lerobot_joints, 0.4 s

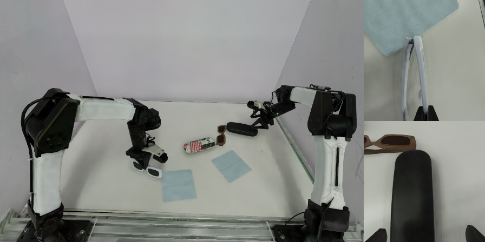R joints -7 135 111 -56 -38 -78, 503 -357 73, 22 60 -77, 96 -29 5, 77. L joints -39 115 84 -69 17 76, 228 154 66, -31 -12 -94, -88 41 24, 3. Camera -182 4 656, 76 1 -65, 2 -100 1
{"right_j1.pos": -7.1, "right_j2.pos": 134.6, "right_j3.pos": 111.0, "right_j4.pos": -55.7, "right_j5.pos": -38.4, "right_j6.pos": -77.8, "right_grip.pos": 81, "left_j1.pos": -38.7, "left_j2.pos": 115.1, "left_j3.pos": 84.0, "left_j4.pos": -68.7, "left_j5.pos": 17.2, "left_j6.pos": 75.5, "left_grip.pos": 3}

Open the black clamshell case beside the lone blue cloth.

{"right_j1.pos": -7.3, "right_j2.pos": 134.8, "right_j3.pos": 110.2, "right_j4.pos": -56.6, "right_j5.pos": -38.7, "right_j6.pos": -77.9, "right_grip.pos": 82, "left_j1.pos": -38.3, "left_j2.pos": 117.7, "left_j3.pos": 82.1, "left_j4.pos": -71.2, "left_j5.pos": 16.1, "left_j6.pos": 76.2, "left_grip.pos": 0}
